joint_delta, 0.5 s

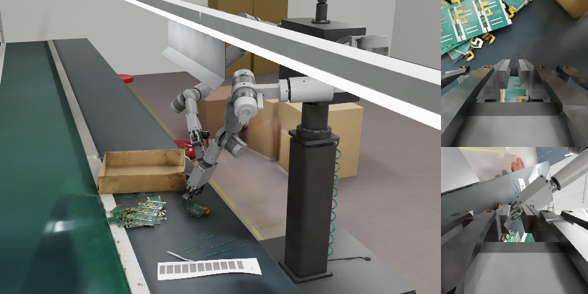R joints 116 -51 -123 -95 94 44 -122, 368 -118 182, 14 85 -51, 41 42 81, 18. L joints 1 93 50 -79 -41 22 -97, 445 -47 39, 28 -38 -88, -80 -59 0, 14. Camera 934 1677 917, -32 -88 -34, -94 34 0

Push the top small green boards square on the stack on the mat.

R500500500500500500500502 L506487490484522513494502
